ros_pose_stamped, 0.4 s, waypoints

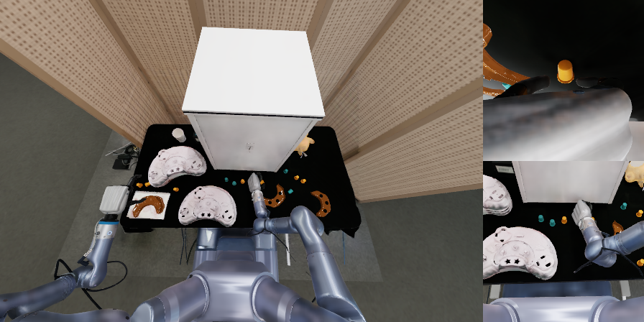R 436 -164 30, 20 -63 -75, 84 51 -21, 35, tips 5 99 113, -7 130 139, -14 88 86, -30 82 72, -47 87 67. L 348 421 245, 47 -33 -82, 88 13 45, 94, tips -15 83 138, -11 163 139, 8 84 88, 24 83 75, 41 91 65. Camera 222 -24 901, 37 -1 -93, 0 -100 2
right_pose: {position: {x: 0.4363, y: -0.1640, z: 0.0295}, orientation: {x: 0.428, y: 0.832, z: -0.252, w: 0.248}}
right_gripper: {position: 0.0352}
right_thumb: {thumb_x: 0.0053, thumb_y: 0.0990, thumb_z: 0.1131}
right_index: {index_x: -0.0067, index_y: 0.1297, index_z: 0.1392}
right_middle: {middle_x: -0.0137, middle_y: 0.0882, middle_z: 0.0857}
right_ring: {ring_x: -0.0295, ring_y: 0.0820, ring_z: 0.0725}
right_little: {little_x: -0.0470, little_y: 0.0873, little_z: 0.0666}
left_pose: {position: {x: 0.3480, y: 0.4208, z: 0.2455}, orientation: {x: 0.657, y: 0.692, z: 0.044, w: 0.294}}
left_gripper: {position: 0.0940}
left_thumb: {thumb_x: -0.0146, thumb_y: 0.0830, thumb_z: 0.1381}
left_index: {index_x: -0.0113, index_y: 0.1629, index_z: 0.1386}
left_middle: {middle_x: 0.0083, middle_y: 0.0841, middle_z: 0.0884}
left_ring: {ring_x: 0.0238, ring_y: 0.0835, ring_z: 0.0748}
left_little: {little_x: 0.0409, little_y: 0.0910, little_z: 0.0651}

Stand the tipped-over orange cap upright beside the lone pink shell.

right_pose: {position: {x: 0.4352, y: -0.1643, z: 0.0109}, orientation: {x: 0.428, y: 0.832, z: -0.251, w: 0.248}}
right_gripper: {position: 0.0342}
